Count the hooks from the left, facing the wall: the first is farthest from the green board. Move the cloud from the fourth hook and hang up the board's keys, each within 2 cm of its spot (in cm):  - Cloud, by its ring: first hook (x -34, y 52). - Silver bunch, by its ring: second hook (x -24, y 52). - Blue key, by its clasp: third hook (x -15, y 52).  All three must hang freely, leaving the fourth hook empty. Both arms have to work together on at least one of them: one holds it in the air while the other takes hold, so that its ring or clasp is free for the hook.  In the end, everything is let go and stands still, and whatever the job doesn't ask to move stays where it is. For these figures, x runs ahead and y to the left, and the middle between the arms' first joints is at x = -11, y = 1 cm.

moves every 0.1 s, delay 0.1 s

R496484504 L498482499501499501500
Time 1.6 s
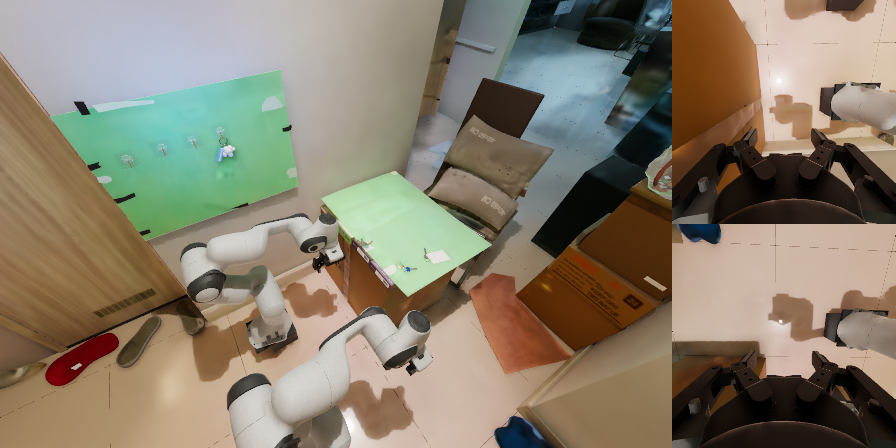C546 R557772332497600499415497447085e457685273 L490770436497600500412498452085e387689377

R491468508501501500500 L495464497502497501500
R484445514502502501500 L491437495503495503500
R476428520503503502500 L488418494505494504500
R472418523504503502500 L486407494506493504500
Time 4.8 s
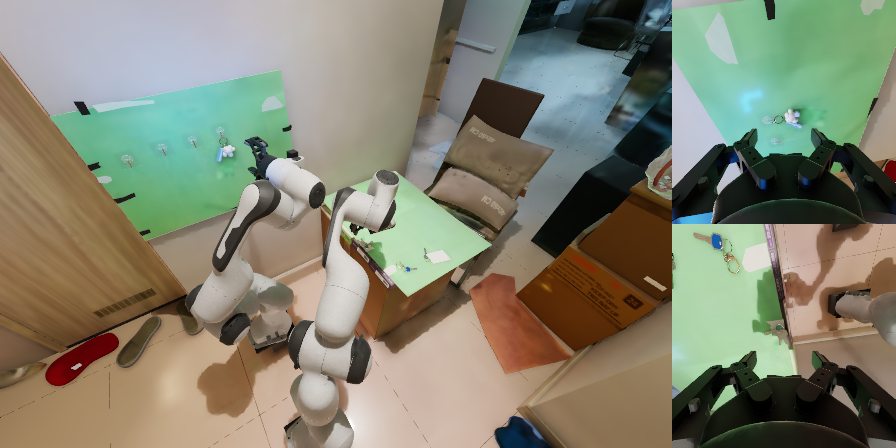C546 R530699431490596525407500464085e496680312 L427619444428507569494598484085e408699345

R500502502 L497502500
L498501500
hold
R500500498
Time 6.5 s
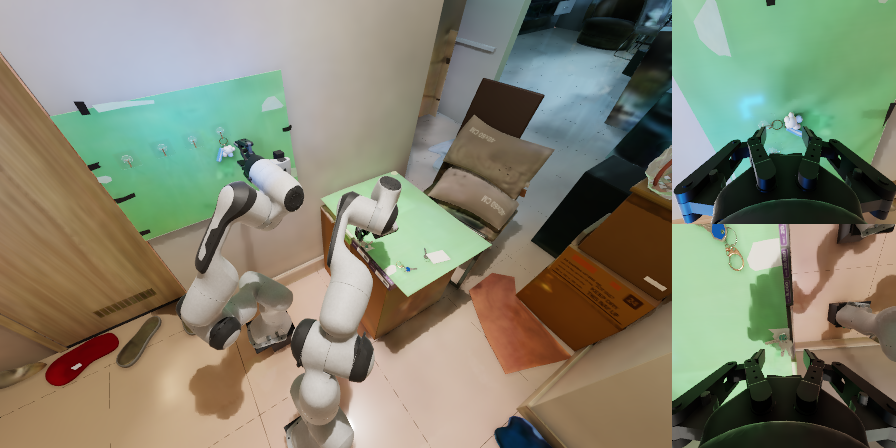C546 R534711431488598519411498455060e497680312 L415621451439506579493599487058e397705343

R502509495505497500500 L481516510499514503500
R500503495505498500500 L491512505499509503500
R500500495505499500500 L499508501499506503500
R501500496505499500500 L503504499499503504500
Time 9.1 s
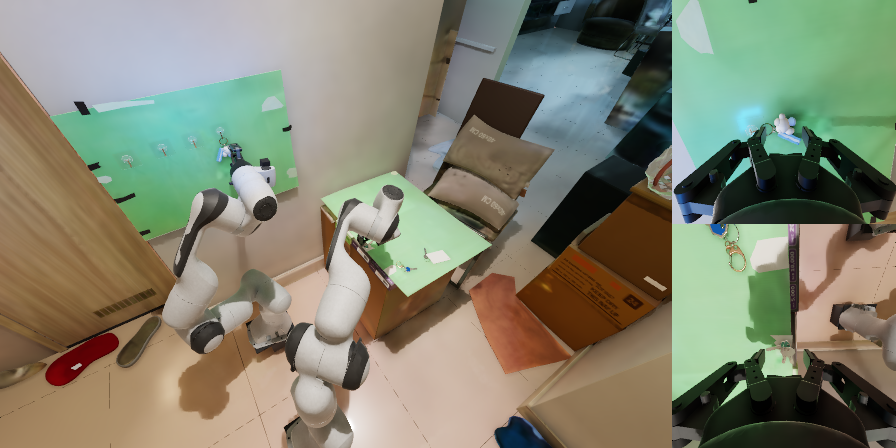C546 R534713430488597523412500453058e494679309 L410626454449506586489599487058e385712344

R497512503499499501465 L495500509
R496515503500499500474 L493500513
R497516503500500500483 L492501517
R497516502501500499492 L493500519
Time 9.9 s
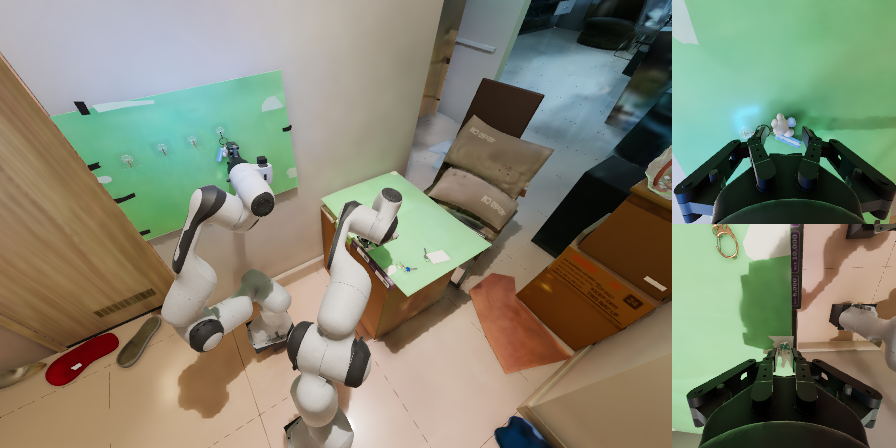C546 R533719432487597522412499452022e495679310 L406627458447506585489598486058e385712345

R499507498 L501497512502502499500
R499505498 L501497510502502499500
R499504498 L502497509502502499500
R499504498 L502497509502502499500
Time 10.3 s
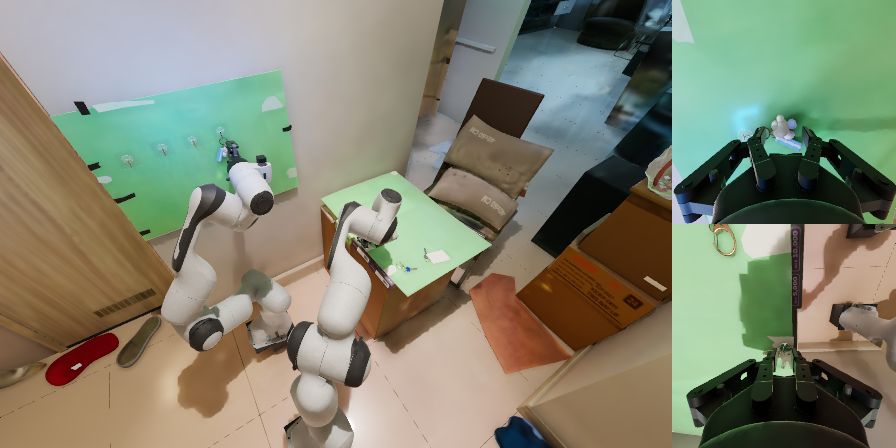C546 R533720432487597522412499452022e495679310 L406627459447506585489598486058e384711345

R499504497 L502497508502502499500
R499504497 L502498508
R499502496 L502498507
R499500496 L501499505
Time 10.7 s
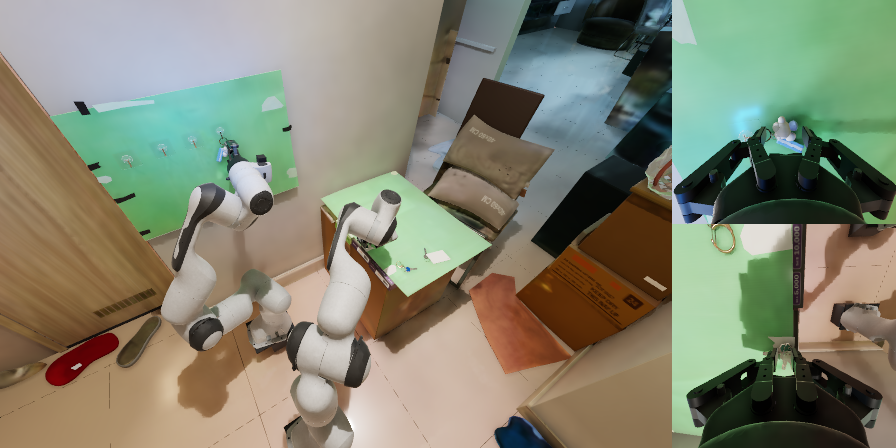C546 R533721433487597522412499452022e495679310 L406626460448505586489598487058e384711345

R499499496 L501499503
R500499497
R502499498
R503500499
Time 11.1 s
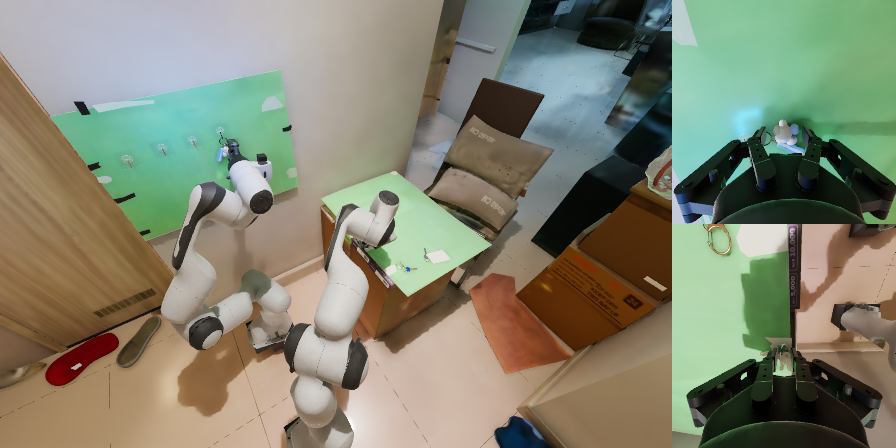C546 R532721432488597523412500452022e493679309 L406626461449505586489599488058e384711346

R502500500
hold
hold
hold
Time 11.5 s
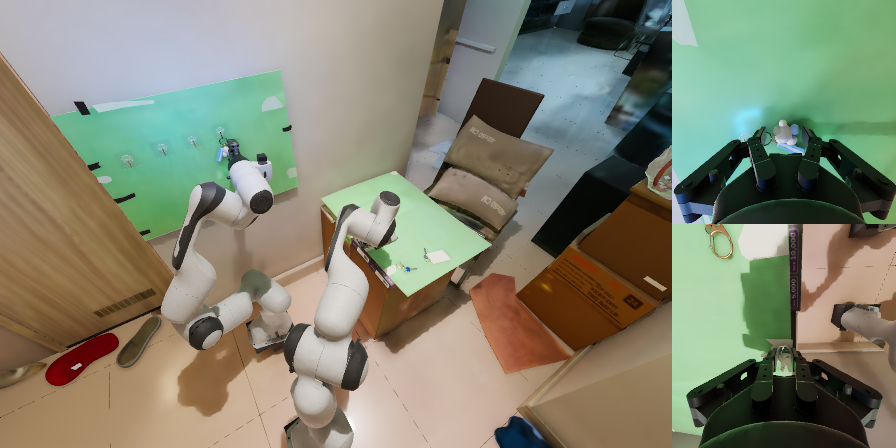C546 R533721431488597523412500453022e493679308 L406626461449505586489599488058e384711346

hold
R500500501500500500478 L500499499500500500460
R500500501500500500478 L500499499500500500460
R500500501500500500481 L500500499500500500460
R500500501500500500490 L500500499500500500460
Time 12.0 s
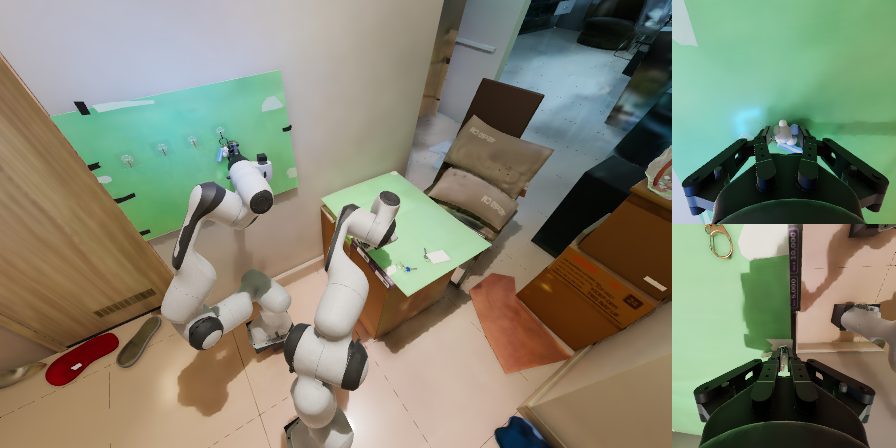C546 R533721432488597523412500453007e493679308 L406626461449505586489599488040e384711346

L500500499500500500464
R501503501 L499500499500500500470
R501502501 L499500499500500500470
R501502501 L499500499500500500470
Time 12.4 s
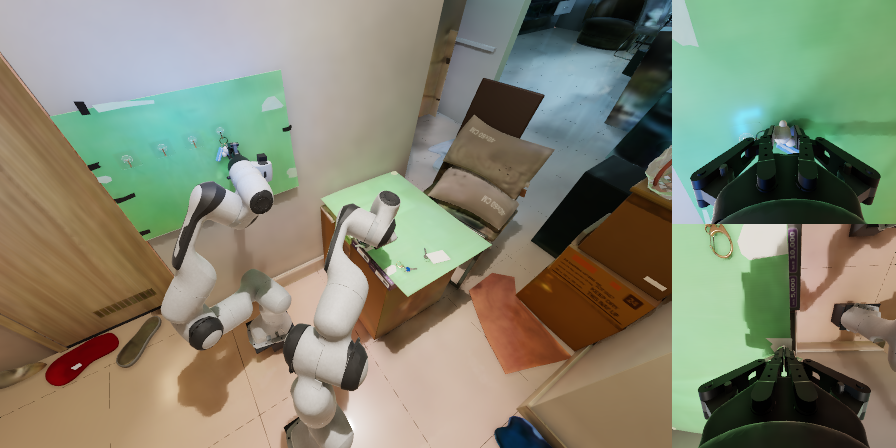C546 R533720432488597523412500453002e493679308 L406626461449505586489599488030e384711346

R501502501
R501502501
R501502501
R501502501
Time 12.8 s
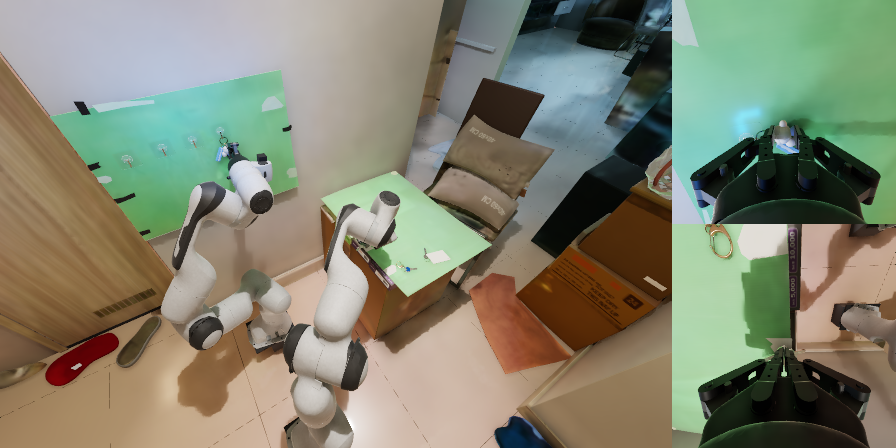C546 R533720432488597523412500453002e493679308 L406626461449505586489599488030e384711346

R501502501
R501502501
R501502501
R501502501
R501502501
R501502501
R501502501
R501502501
R501502501
R501502501
R501502501
R501502501
R501502501
R501486501 L500498500
R501471501 L500495500
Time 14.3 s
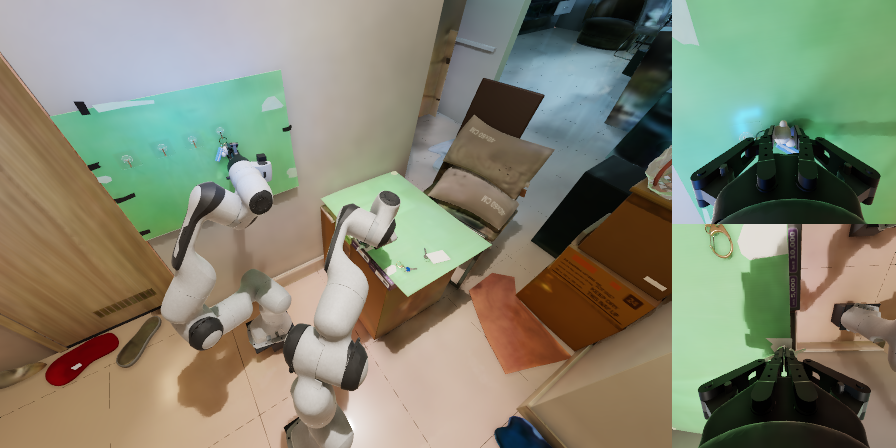C546 R533720432488597523412500453002e493679308 L406626461449505586489599488030e384711346

R492449499501490499497 L501492500
R482430495503481498497 L501488500
R471419491508470496497 L501487500
R463416489512463495497 L502487501
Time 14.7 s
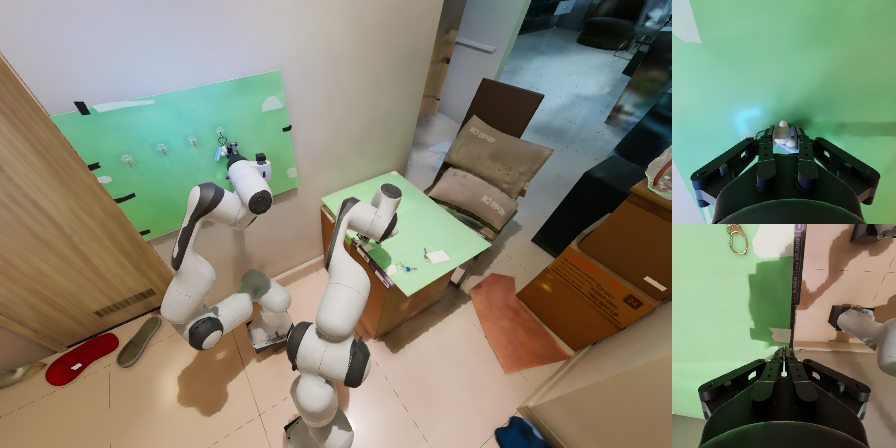C546 R531710432487596524418503443002e495679310 L406625460449505586490599489030e384711346

R457417488517458496497 L503490502
R454418486521456497497 L503493503
R453419483525455499497 L505494500
R453419480528455500497 L507495496
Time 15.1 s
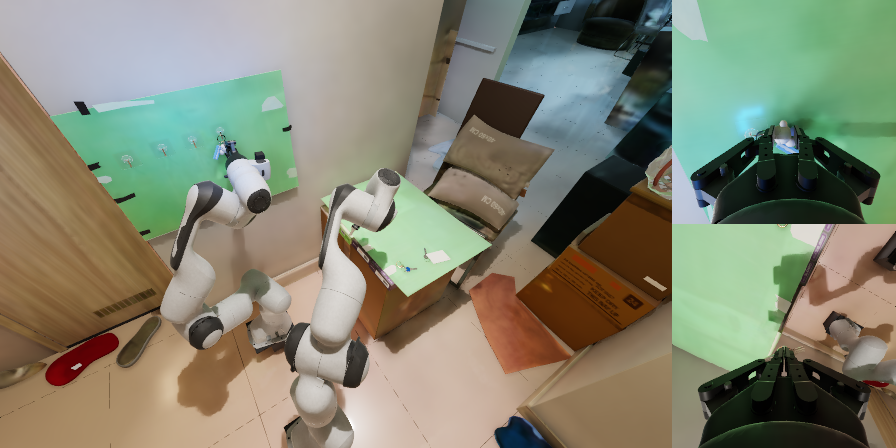C546 R520689432479592534447519417002e494679309 L406623460449504586490599489030e384711346

R454421478530456504497 L510495491
R455422477531457507497 L513496486
R456425478531458511497 L506498477
R457427479531458513497 L499500469497500500490
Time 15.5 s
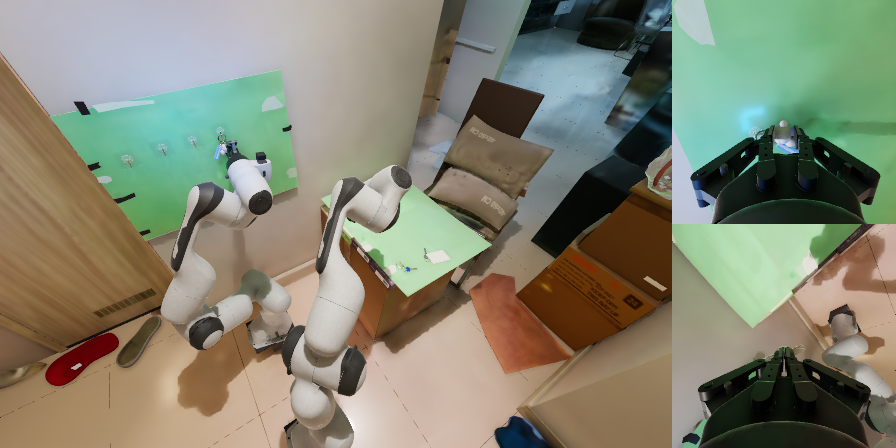C546 R508668430457577547483544412002e493678306 L407622458449503586489599490030e385711345

R458429480530460516497 L484503462497500499490
R460431481529460519497 L471504456497500499490
R461432481527462522497 L456507454497501499490
R463433481526462524497 L446509455497501499490
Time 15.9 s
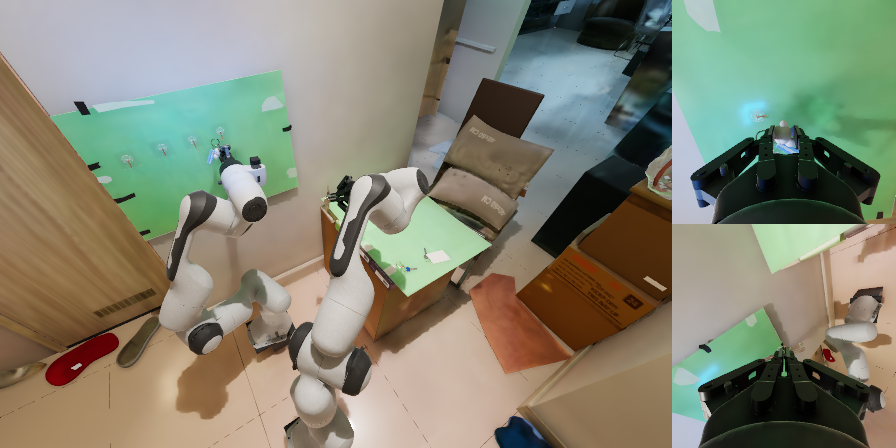C546 R496649427428552545504568427002e497679308 L402621448448503585489599490030e383715343

R465434481525472525497 L439510458497502500490
R464434481525482526497 L437512460497502500490
R467445481520490521497 L438512462497503500490
R470456481515495516497 L439511462498503500490
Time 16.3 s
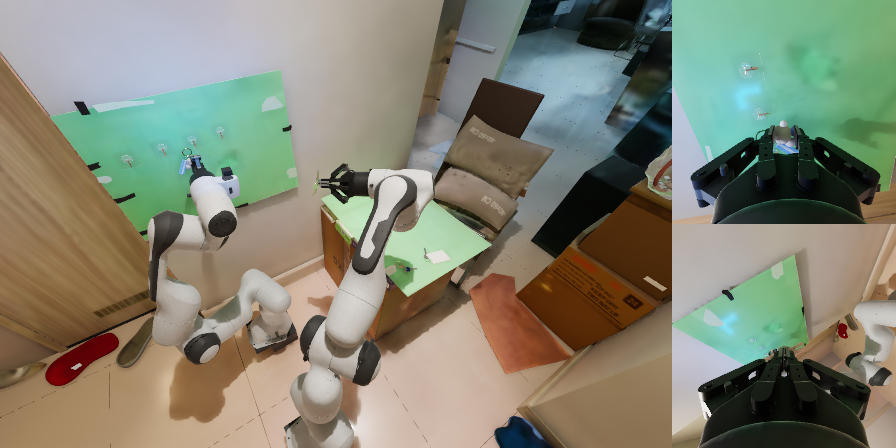C546 R488632425408520533499584446002e502681313 L383622435447504585489599489030e379726339

R476472484510499509497 L439509462498503500490
R481482486506500505497 L439508462
R485488487504501502497 L443507464
R487490488504501501497 L447506466
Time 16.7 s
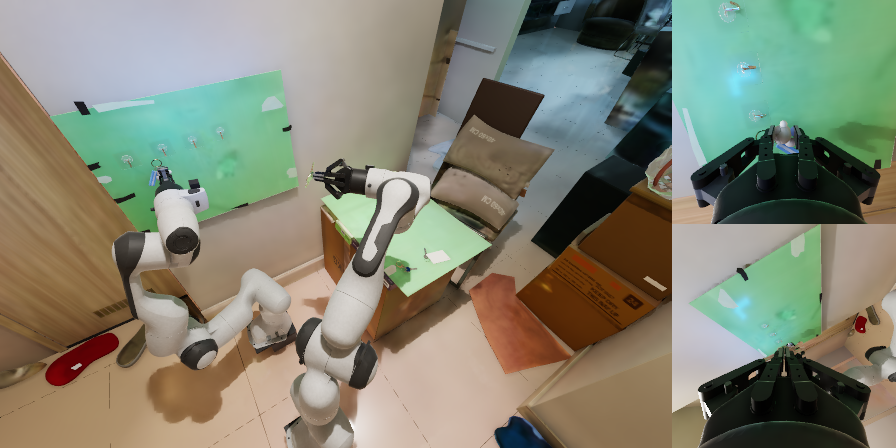C546 R484626424405507531491587452002e499680311 L361625423449505586490599489030e374736338

R489490488504500500497 L460504474
R489490488503500500497 L471502481
R490491489 L486501489
R492494491 L495500495
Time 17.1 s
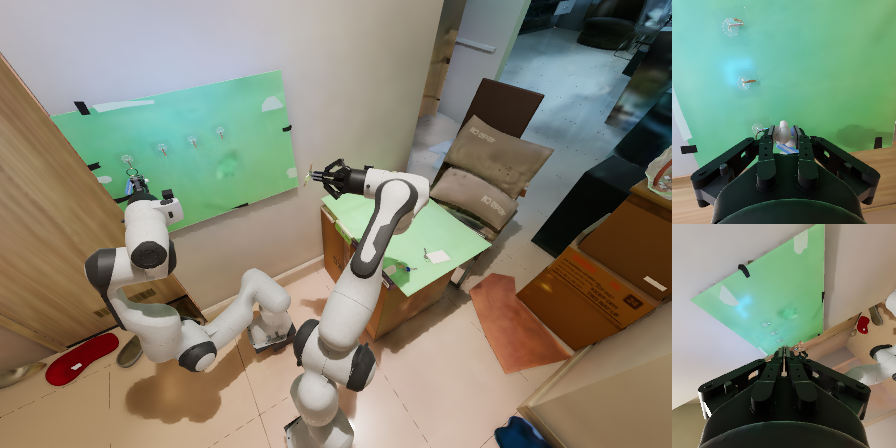C546 R483624422405506532490588454002e498679309 L349627416450505586490599489030e372741338

R495497495 L500499497
R498500498 L501499498
L501499498
R502501502 L501499498
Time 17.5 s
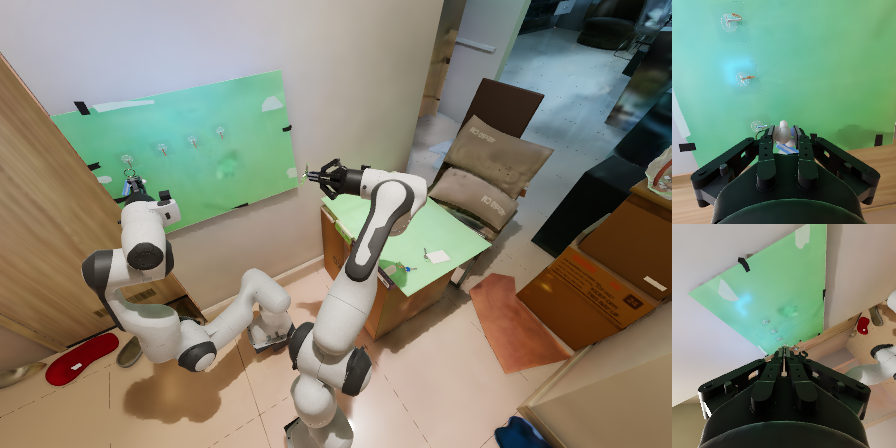C546 R481623420406506532491589455002e496679307 L349627416450505586490599489030e372741338

R502500502 L501499498
L502498498
R501498501 L502498498
R501498501 L502498498
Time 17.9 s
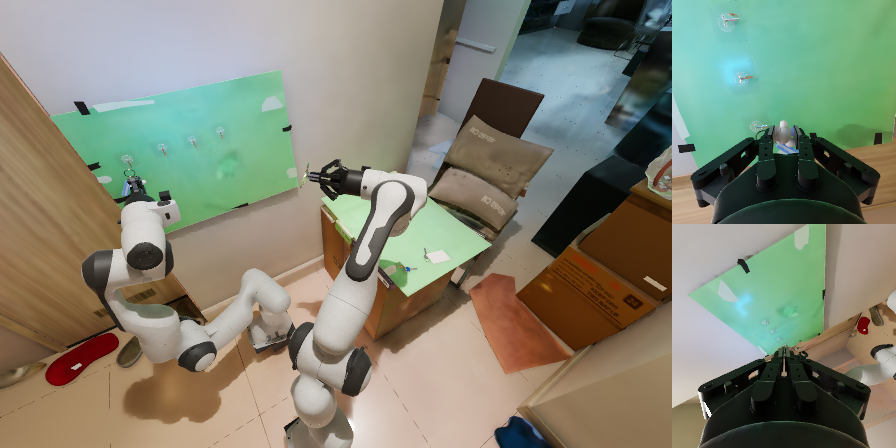C546 R481624421406506532490589455002e496679307 L349627416450505586489599488030e372741338

R501498501 L502498499
L502498500
L501499501
R500498500
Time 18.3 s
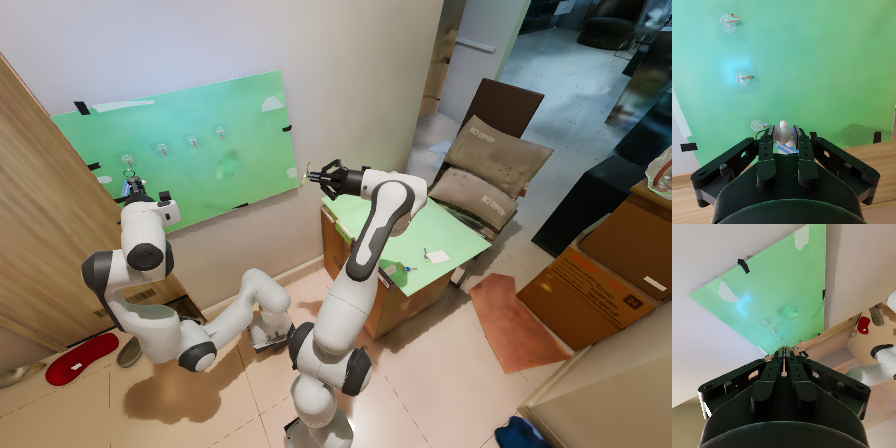C546 R481624421405506532490589455002e496679307 L349626415449505586489599488030e372741338

hold
hold
hold
hold
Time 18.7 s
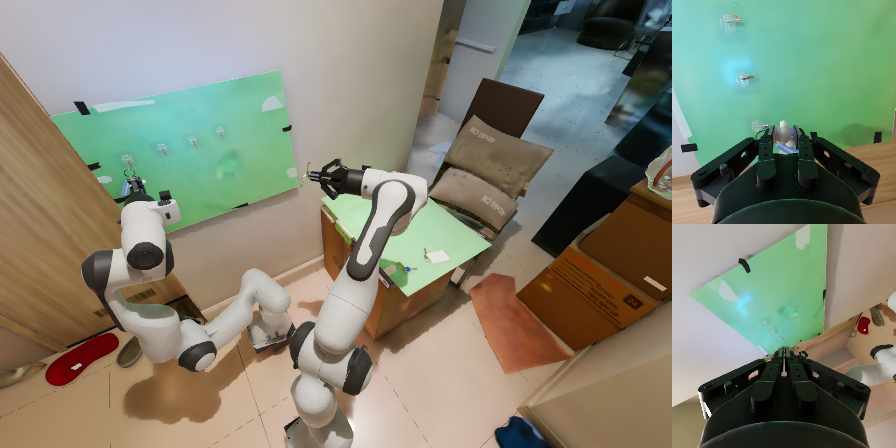C546 R482623421405506532490589455002e496679308 L349626415449505586489599487030e372741338

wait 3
L499500506
L498499511
L496498516
L494497521
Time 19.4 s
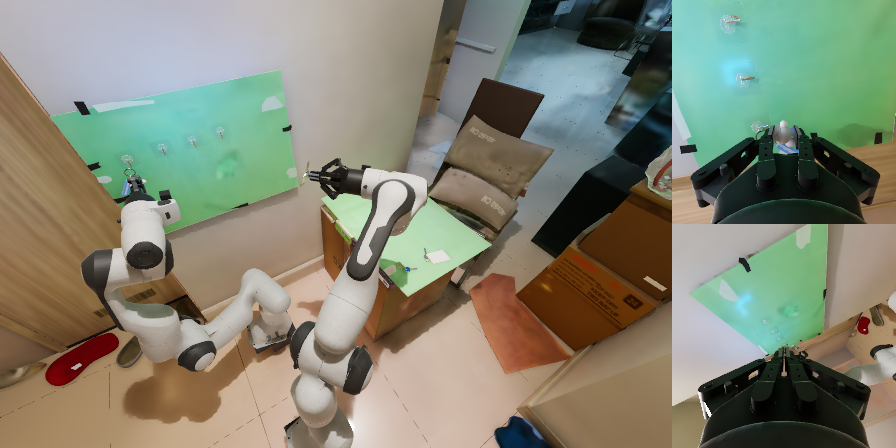C546 R481623421405506532491589455002e496679308 L349626416450506586489599487030e372740339

L492497520
L491495518
L490494515503498500490
L490494513503497500490e503497498
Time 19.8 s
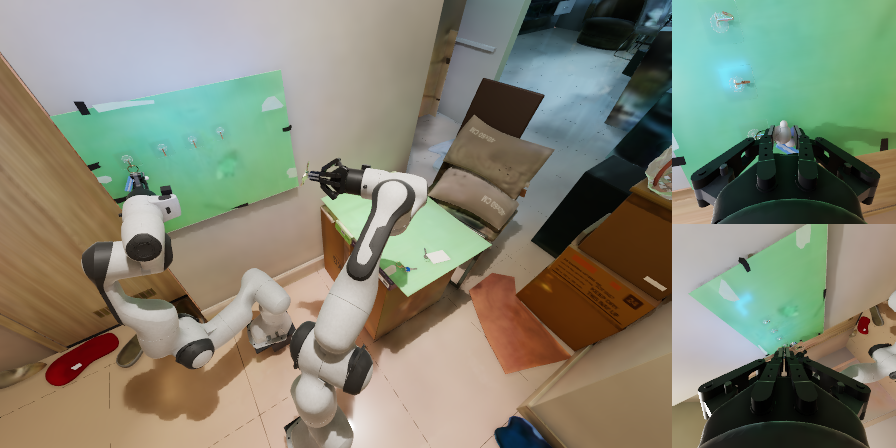C546 R481623421405506532491589455002e496679308 L348627422451508587489598485030e371739340

L491494510503497500490e504498497
L493495508503497500490
L494495504503497500490
L495495501503497500490
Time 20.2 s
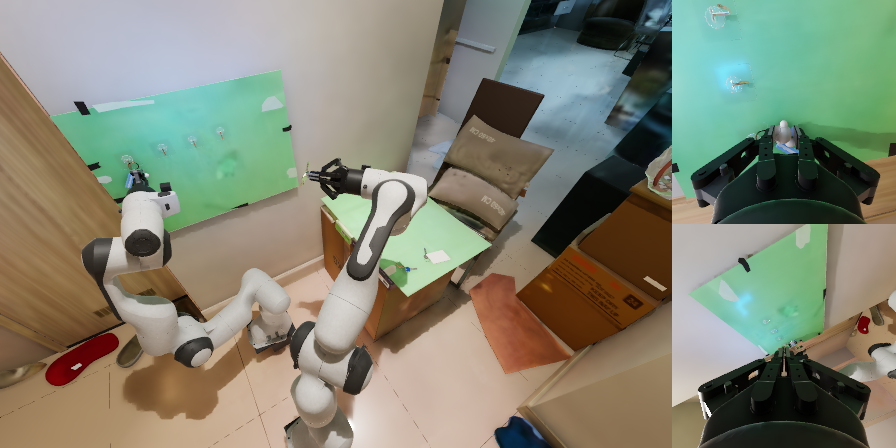C546 R481623421405506532490589455002e496679308 L347627425452508587489598485030e370738341

L495495500503496500490
L495495500503496500490
L495495500503496500490
L496497500503497500490
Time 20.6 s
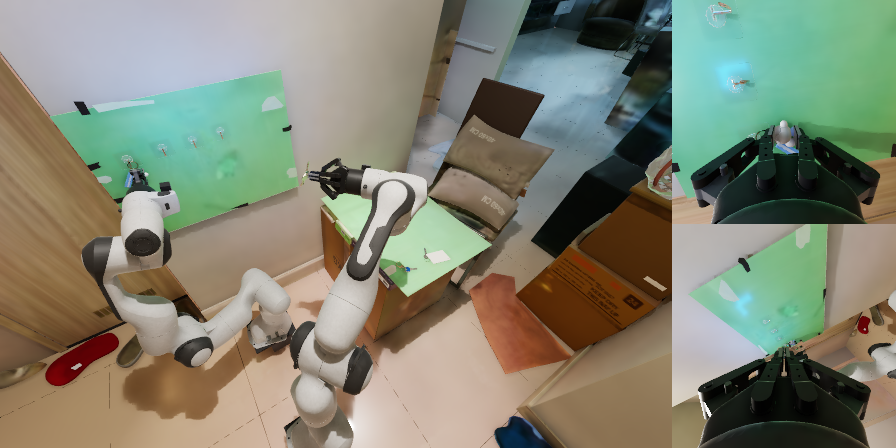C546 R481623421405506532490589455002e496679308 L346626425451507587489598486030e370738341

L497499500502497500490
hold
L501502500
L502503500
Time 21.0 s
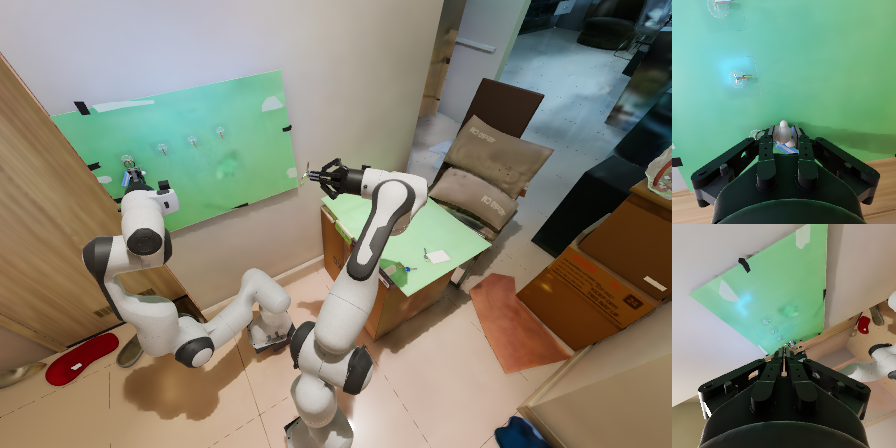C546 R481623421405506532490589455002e497679308 L345625425449505586490599488030e371738340

L501502500
hold
hold
hold
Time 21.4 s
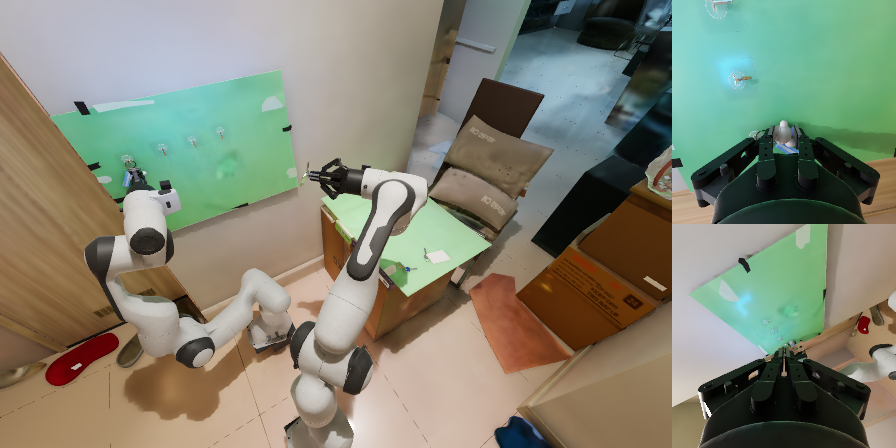C546 R481623421405506531491589455002e497679308 L345626425448505586490599487030e372738340

L500503500
L500506499
L500509499
L500512499
L500512499
L500511499e504510493
L500508499e505508494
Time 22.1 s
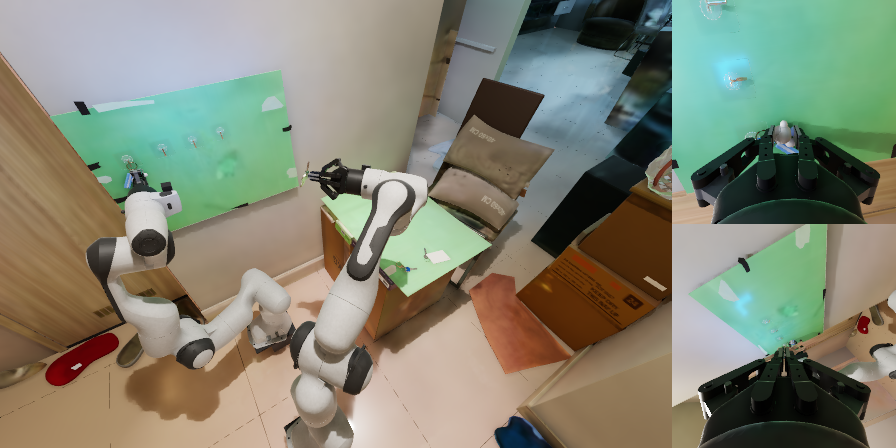C546 R481623421405506531491589455002e497679308 L346627425449505586489599488030e372740339

L500507499
L500506499
L501505500
L501504500
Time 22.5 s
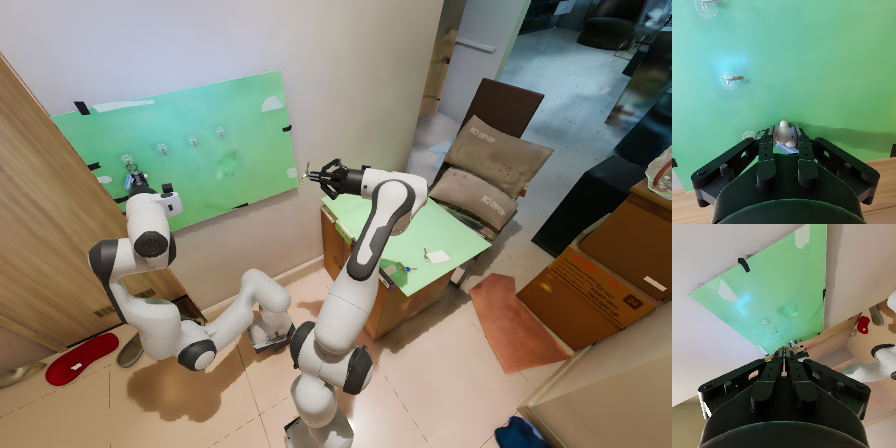C546 R481623421405506531491589455002e497679308 L345628425448505585489599488030e372741338

L502504500
L502503500
L502502500
hold
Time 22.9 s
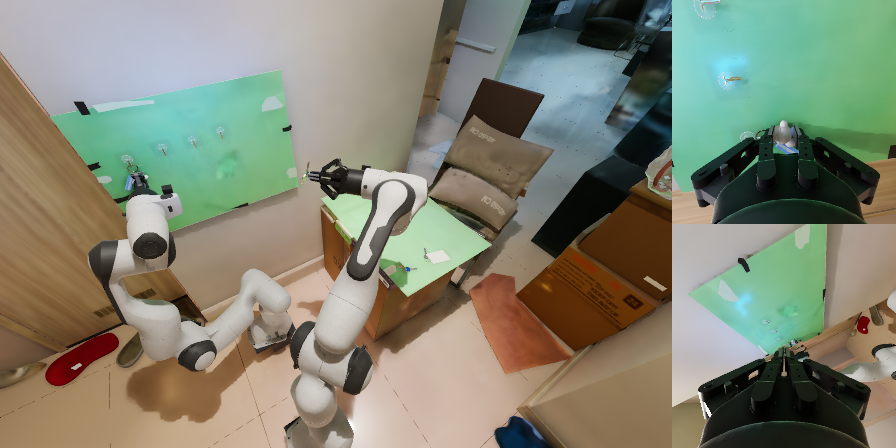C546 R481623421405506531491589455002e497679308 L345629425449505586490599488030e372742338

hold
hold
hold
hold
L500499500499500500528
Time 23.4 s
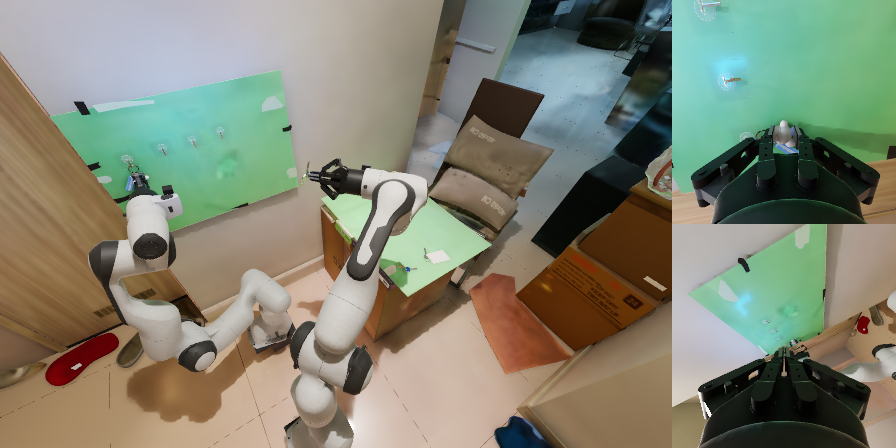C546 R481623421405506531491589455002e497679308 L345629425449505586490599488030e373742338

L500499500499501500528
L500499500499500501528
L499498499499500501521
L499498499499500501512
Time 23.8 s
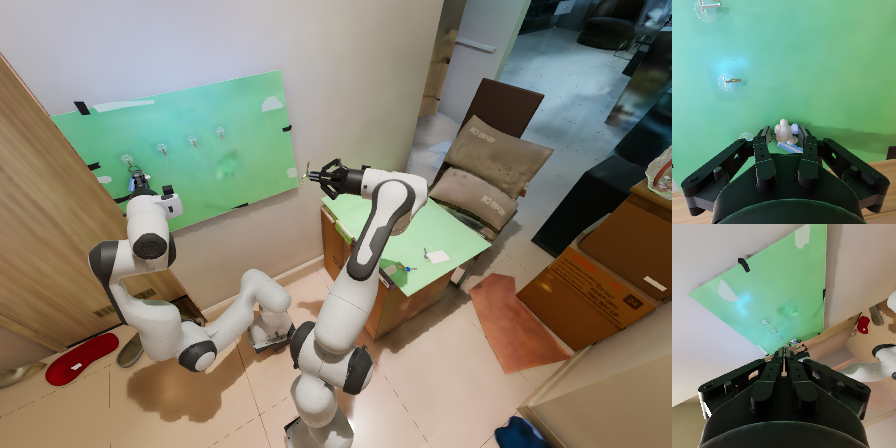C546 R481623421405506531491589455002e497679308 L346630425449505586490599488050e373742338

L499498499
L499498499
L499498499
L499498499
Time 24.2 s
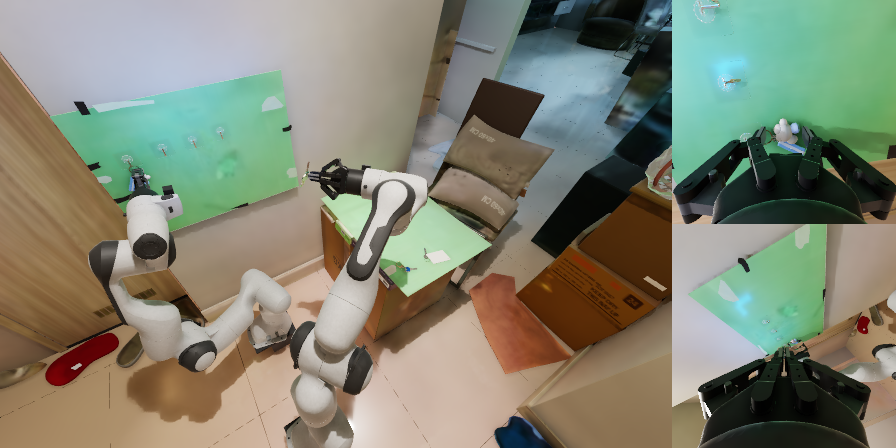C546 R481623421405506531491589455002e497679308 L346630425449505586489599488058e373742338

hold
hold
hold
hold
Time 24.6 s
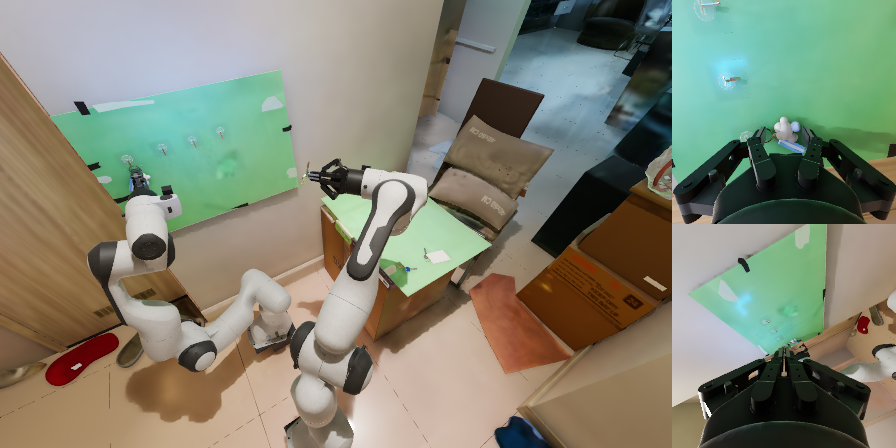C546 R481623421405506531491589455002e497679308 L345629425449505586489599488058e373742338

hold
hold
hold
hold
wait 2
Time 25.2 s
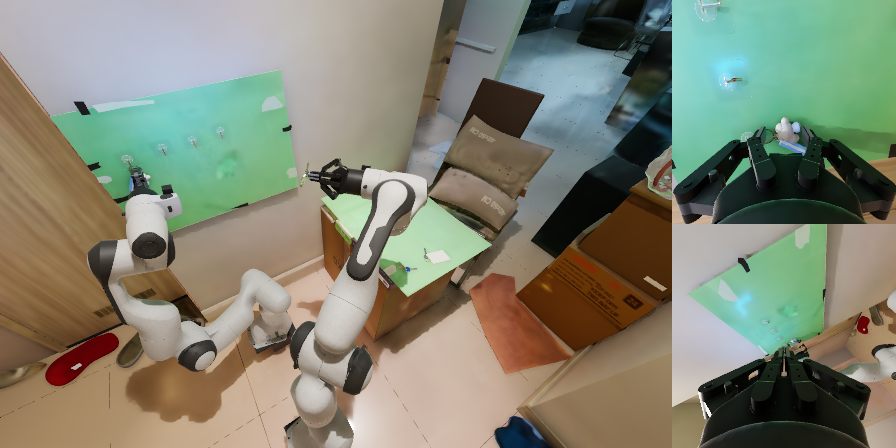C546 R481623421405506531491589455002e496679308 L345629425449505586489599487058e373741338

hold
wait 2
L510500485
L519500470
L541496467498504504500
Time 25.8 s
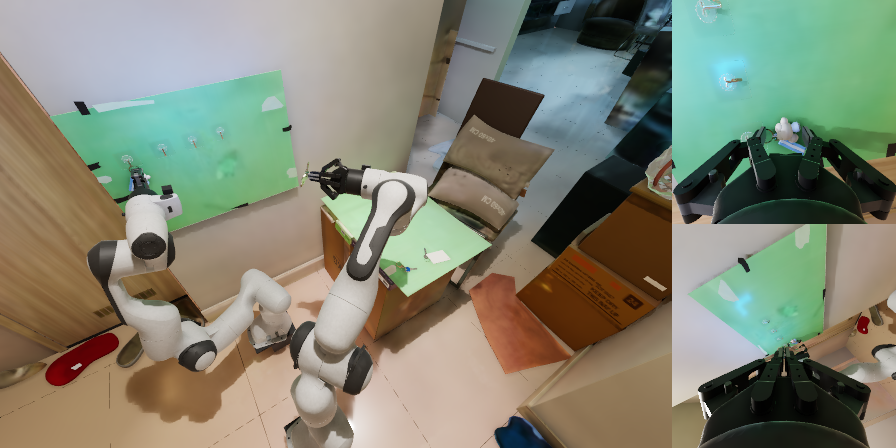C546 R481623421405506531491589455002e496679308 L347629424450506586489599487058e373741338

L558493470496507509500
L573490484493510513500
L580487498490513516500e513478498
L584484505491516522500
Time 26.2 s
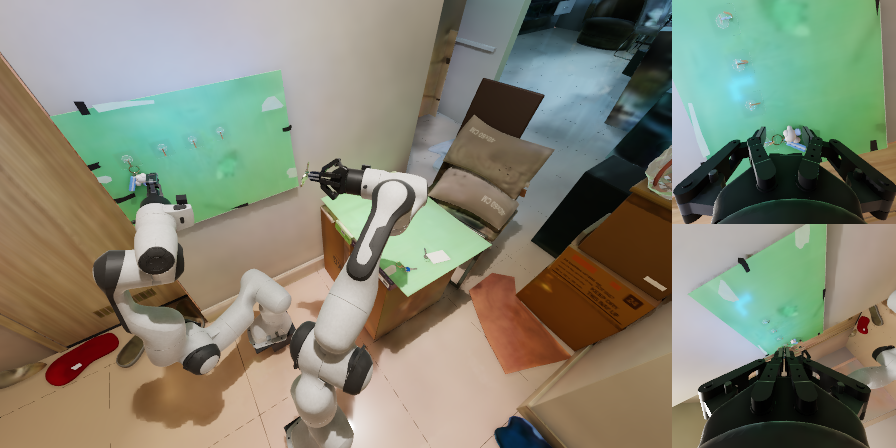C546 R481623421405506531491589455002e496679308 L365627415457505590479597485058e376740336

L585482507493519526500
L585482501497523533500
L587482496501529537500
L587482493504533540500
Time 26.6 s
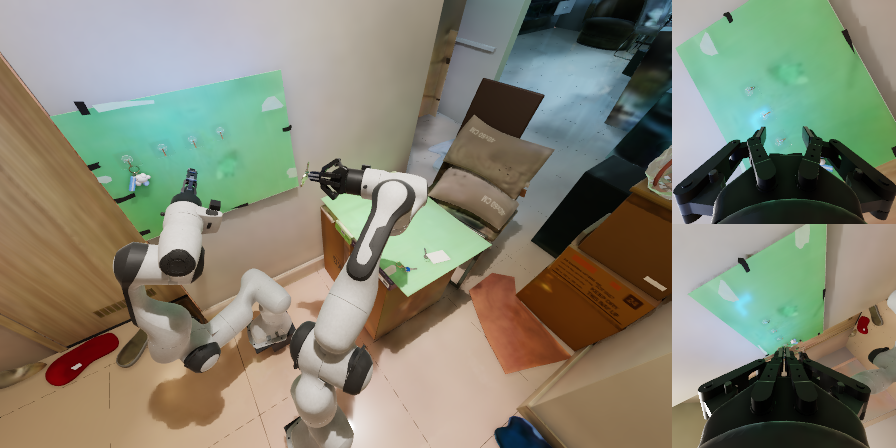C546 R481623421405506531491589455002e496679308 L397622416477503597446583485058e375734339

L587482492505535541500
L589483493505535542500
L592483493505535542500
L595481493505535542500e479457558
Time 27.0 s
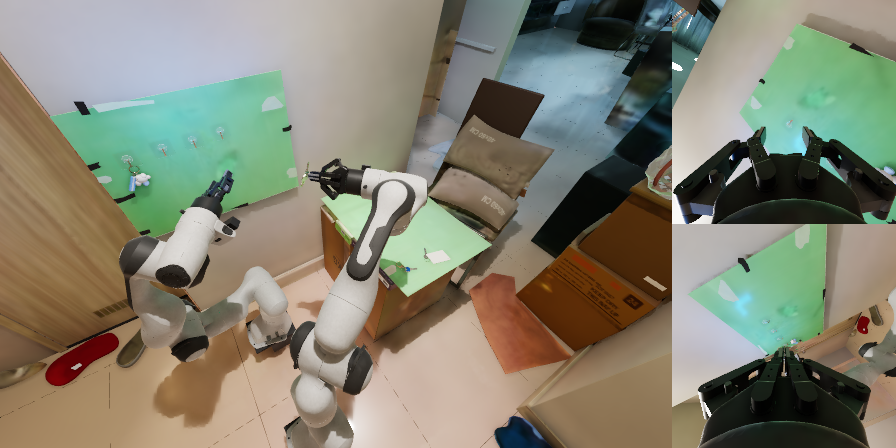C546 R481623421405506531491589455002e496679308 L423619412511497599416553511058e366729350

L596480491505534542500e489448560
L597478490506535542500
L598478489505535542500
L590480495505532537500
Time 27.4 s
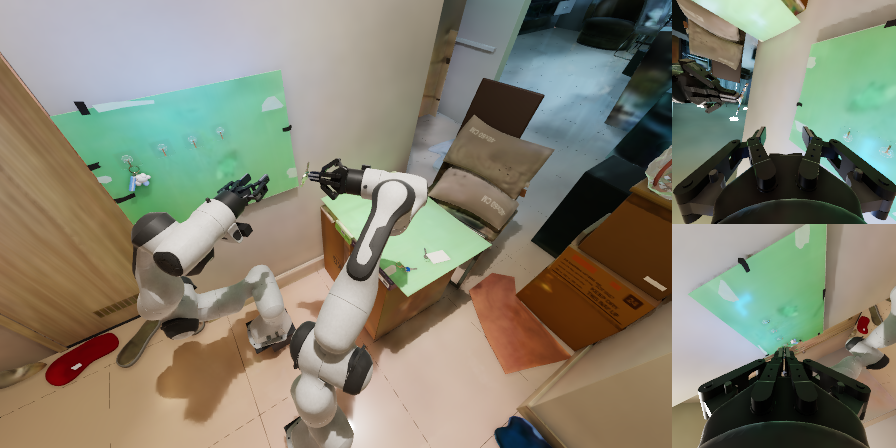C546 R481623421405506531491589455002e496679308 L447616410540504592409517538058e363718363

L581483501505528533500
L559488509505520522500
L539492516504514514500
L519494513503509506500
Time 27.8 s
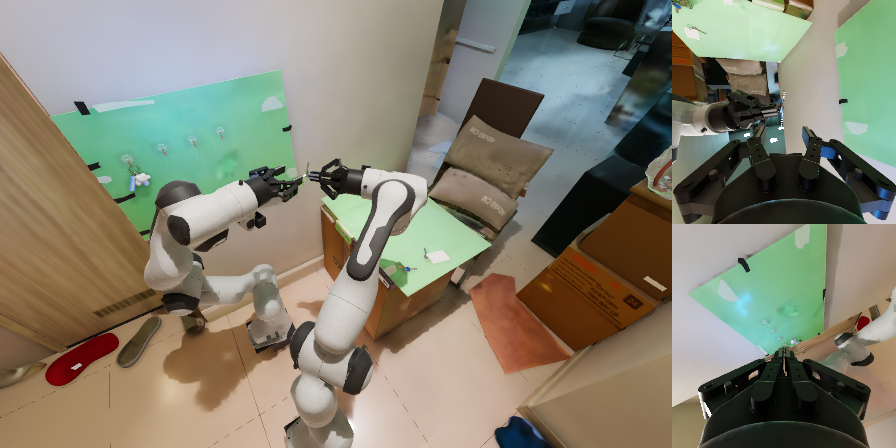C546 R481623421405506531491589455002e496679308 L472614411559518579422486562058e369703377

L505494507503506502500
L498494502503504499500
L496494500503502499500
L497494501502502498500
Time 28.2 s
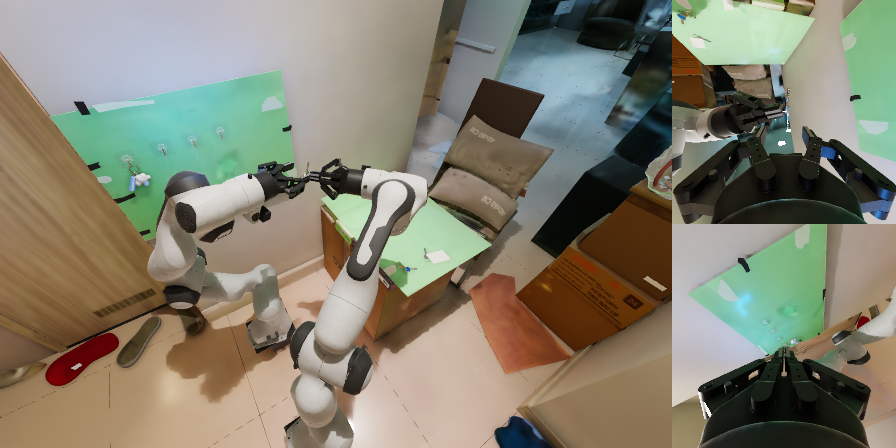C546 R481623421405506531491589455002e496679308 L475614413561520577425483564058e370700380

L497495501502501498500
L497496502
L497498502
L497500502
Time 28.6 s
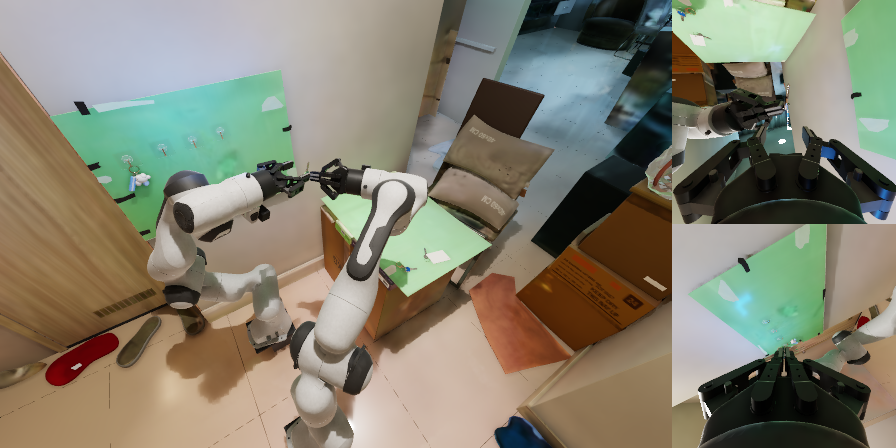C546 R481623421405506531491589455002e496679308 L474612413562518576426484565058e370700380

L498501502
L500502501
L501503501
L501503501
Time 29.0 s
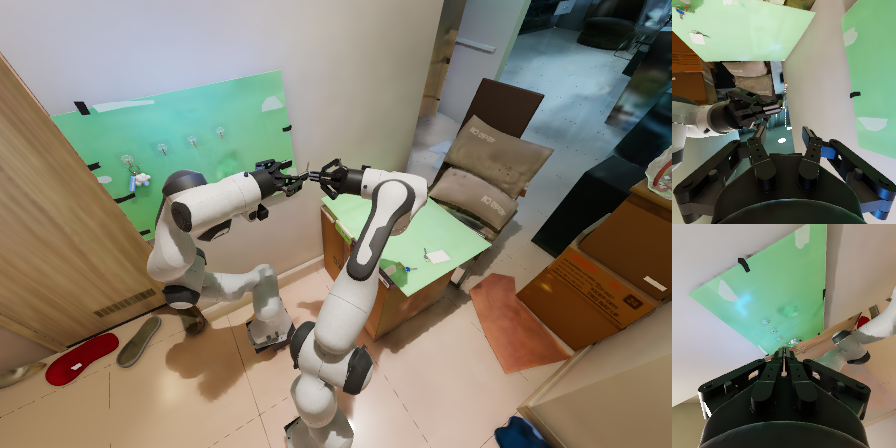C546 R481623421405506531491589455002e496679308 L474612413563517576426484565058e369701380

L500503501
hold
hold
hold
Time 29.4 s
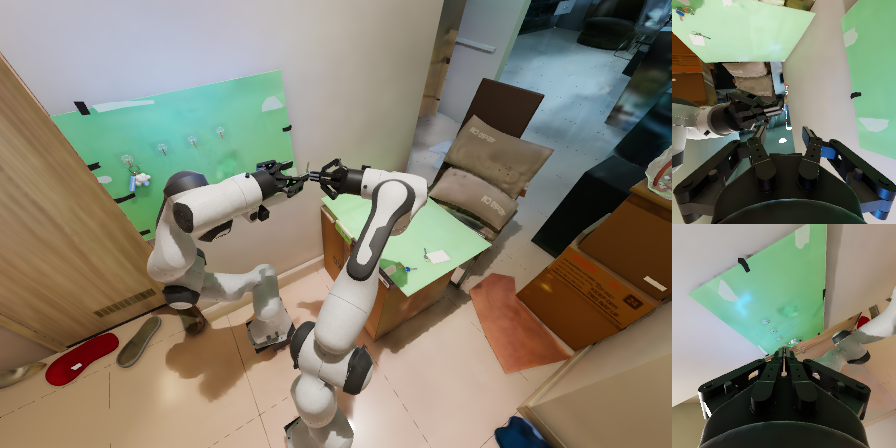C546 R481623421405506531491589455002e496679308 L474613413563518576426483565058e369701380

hold
hold
hold
hold
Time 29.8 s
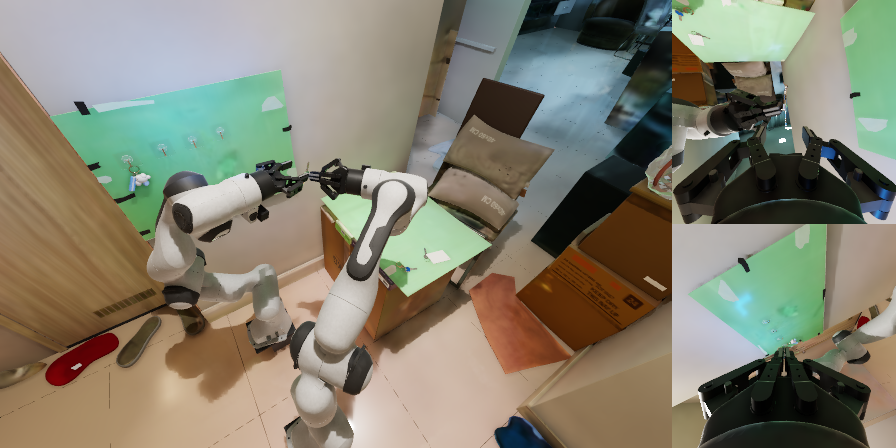C546 R481623421405506531491589455002e496679308 L474613413562517576426483565058e369701380

L503499504500500500464
L506499508500500500464
L509499513500500500467
L512500516500500500477
